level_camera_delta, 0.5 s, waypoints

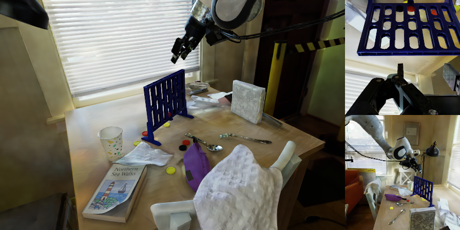R 13 182 790, -46 82 34, -59 0 -81, 62. Camera 510, -3 47 88, 100 6 0

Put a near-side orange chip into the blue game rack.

R501499501500500500501
